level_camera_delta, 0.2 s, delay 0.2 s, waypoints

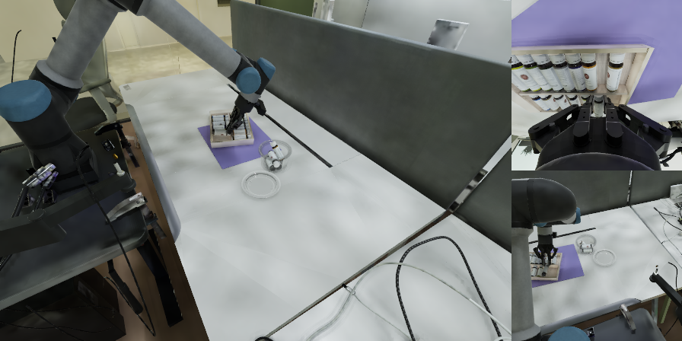R -110 534 877, -52 85 -7, 14 0 -99, 19. Camera 583, 0 66 75, 100 0 0

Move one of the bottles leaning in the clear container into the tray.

R502488499500500498509
